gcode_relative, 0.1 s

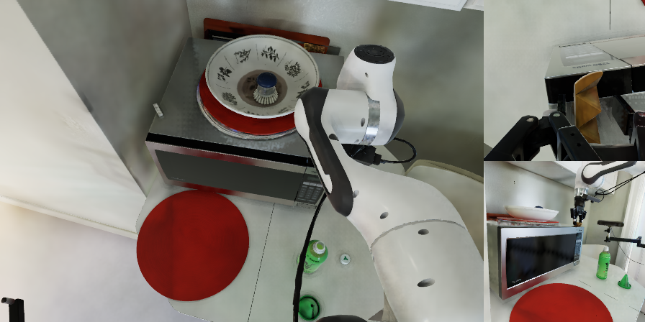R 632 -288 319, -1 2 -100, 44 90 1, 47. Camera 226 -11 1039, 50 -6 -86, -13 -99 0

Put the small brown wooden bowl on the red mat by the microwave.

G91 G1 X-0.2 Y-0.4 Z0.4 A0.0 B0.0 C0.0 S5.9
